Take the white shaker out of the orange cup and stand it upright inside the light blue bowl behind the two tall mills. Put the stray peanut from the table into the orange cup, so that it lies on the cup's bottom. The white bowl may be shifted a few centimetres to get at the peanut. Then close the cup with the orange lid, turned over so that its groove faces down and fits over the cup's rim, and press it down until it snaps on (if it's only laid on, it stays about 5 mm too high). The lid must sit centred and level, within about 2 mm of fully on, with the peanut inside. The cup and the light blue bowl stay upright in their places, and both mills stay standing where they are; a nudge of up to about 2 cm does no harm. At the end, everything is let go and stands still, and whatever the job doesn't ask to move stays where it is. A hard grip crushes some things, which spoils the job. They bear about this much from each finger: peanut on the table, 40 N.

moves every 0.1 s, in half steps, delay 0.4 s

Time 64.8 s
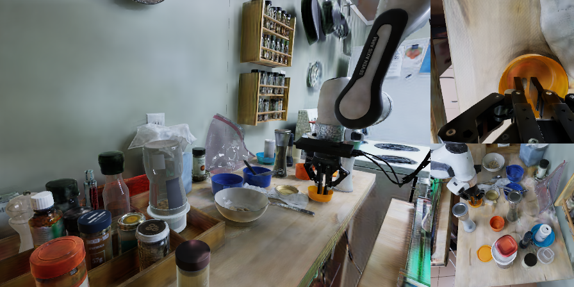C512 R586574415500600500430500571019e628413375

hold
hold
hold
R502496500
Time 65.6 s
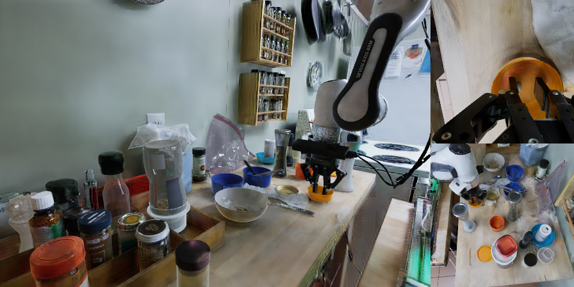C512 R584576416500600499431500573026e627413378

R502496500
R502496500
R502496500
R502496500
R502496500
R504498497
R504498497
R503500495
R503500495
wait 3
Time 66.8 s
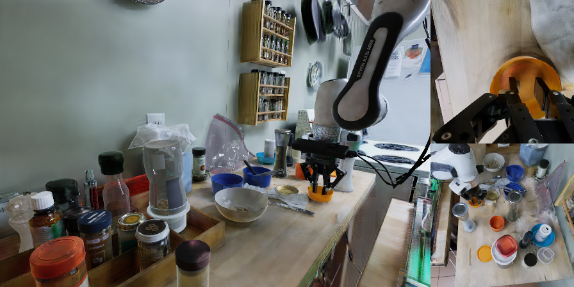C512 R584575416500600500431500573026e627413378

hold
hold
hold
hold
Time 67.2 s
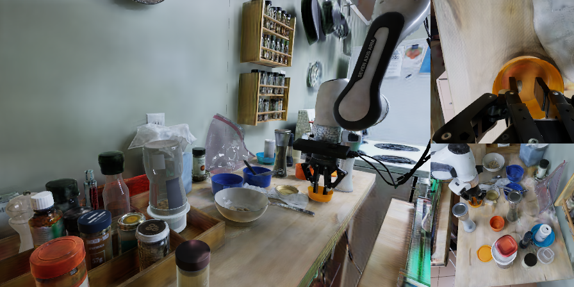C512 R585575416500600500431500572026e628413377

R500470500
R500440500
R503410518500508500500
R505388536500516502500
R513384569499534504500
R520386594497550507500
R525394613497566507508
R527402623495574507508
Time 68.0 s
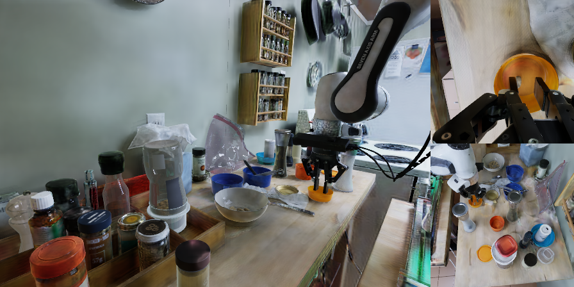C512 R585569416500600499433501575026e632412369

R526406627496578509510
R528408629494578509500
R542414626493576516512
R555418622492576522509
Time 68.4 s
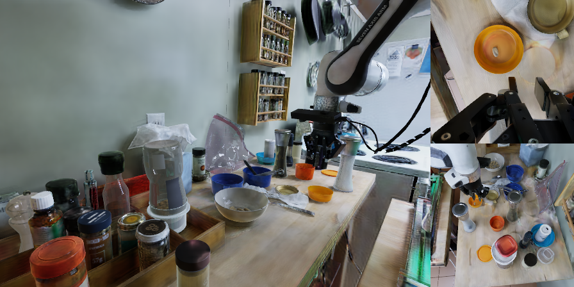C512 R587553428497600499452499588030e641411356

R582428609494570534522
R600436597498564541514
R619450583503556550527
R630462575508550555518
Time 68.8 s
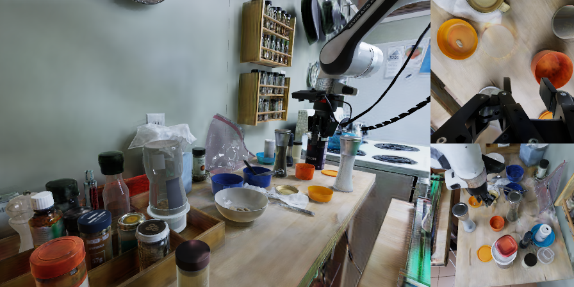C512 R591539445490599501488498599042e643412354

R628500563514542554524
R620534555518536554517
R600576544518528543510
R583604539517522535500
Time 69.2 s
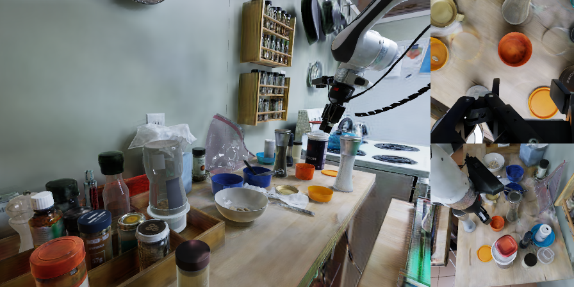C512 R604529460469595507521500598064e647412353

R568632536515516526500
R564650537512512518500
R564660535510508512500
R564660539508506513500
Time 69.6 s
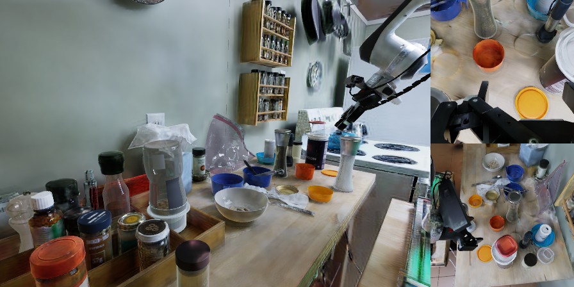C512 R618530466443579522538501593086e653412356

R565652543508506509500
R567650540507504507500
R561620531
R555590522
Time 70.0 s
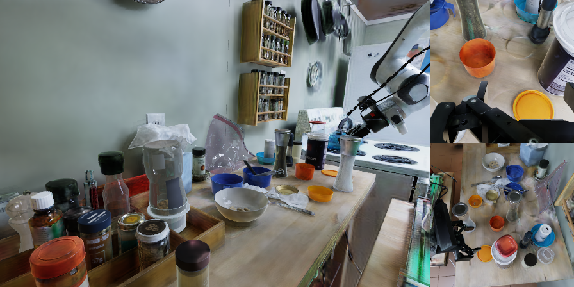C512 R621546468431565532544502590087e651412374

R548560515499500492500
R539536513499500494500
R533524504
R524520496
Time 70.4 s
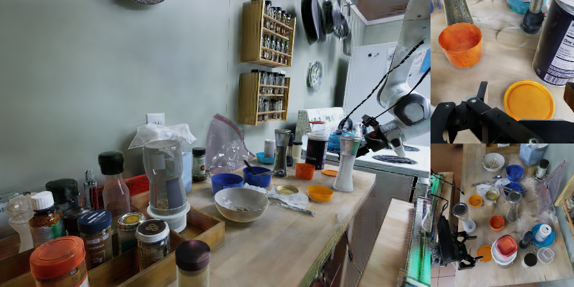C512 R624560471427558537546501589087e642418398

R512514490
R502508489
R497500493
R497496494
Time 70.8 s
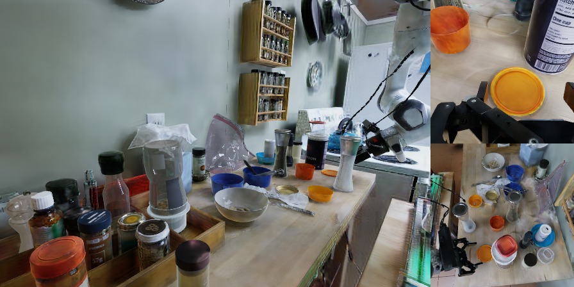C512 R629565474428559537546499589087e639421406

R495496497
R495496497
R495496497
R497496496
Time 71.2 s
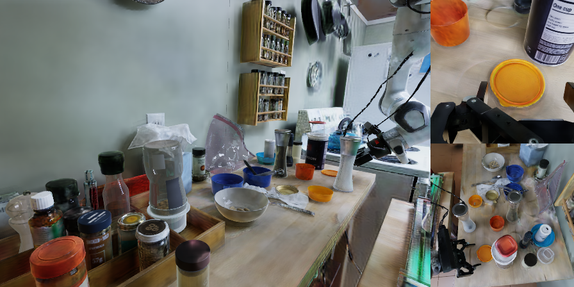C512 R630567473429560537546500589087e639422408

R497496496
R497496496
R498496498
R498496498
R498496498
R500496500
R500496498
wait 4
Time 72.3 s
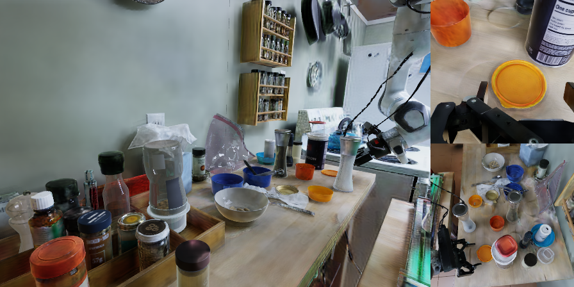C512 R630567473429560536545500589087e639422407

hold
hold
hold
R487514508
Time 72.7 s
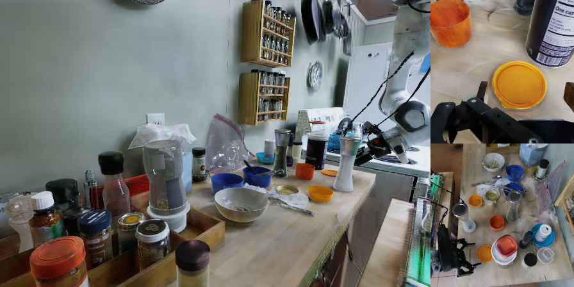C512 R630566473428560536545500589087e639422407

R474528515
R461542522
R455556529
R464560527
R476560525
R488554523
R494548522
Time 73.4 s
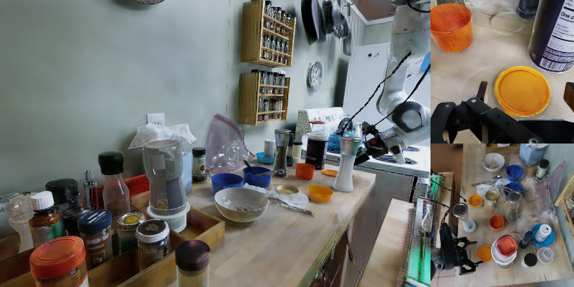C512 R626567474428559536545501589087e638422408

R498540521
R497532519
R497526517
R497522515
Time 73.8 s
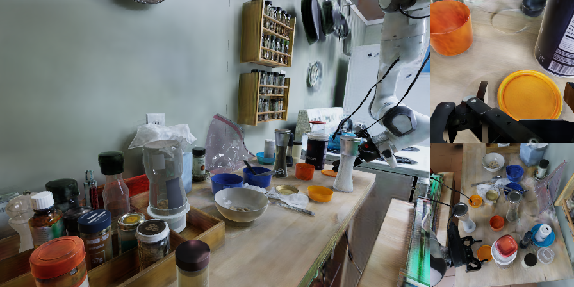C512 R622572475428560535546502589087e635425412

R497522515
R497522515
R498520511
R499516506
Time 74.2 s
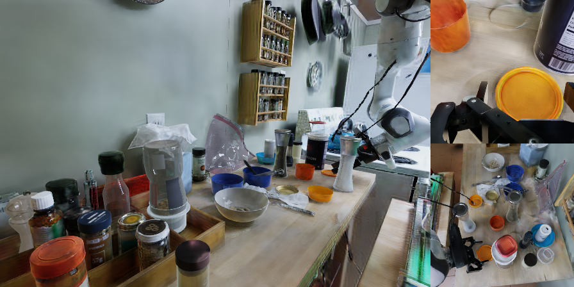C512 R622573475429561535546502589087e634427413

R503510504
R503502504
R504496501
R502492502
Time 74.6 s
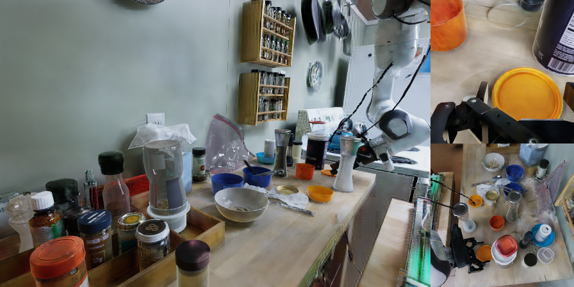C512 R621575477429560536546501589087e633428415

R500492500
R498494498
R498494498
R498494498
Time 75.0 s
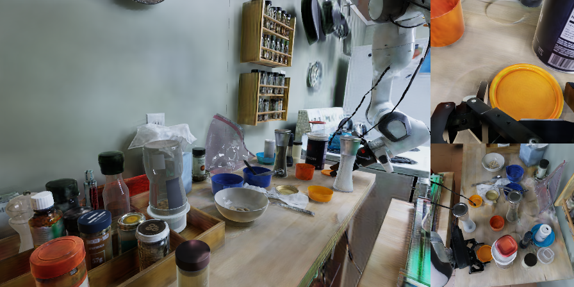C512 R622577477429560536545500589087e632430417

R498494498
R500494498
R500494498
R500494498500502500460
R499496496500502500460
R499498496500502500460
R501500494498502498460
R501500496500500498460
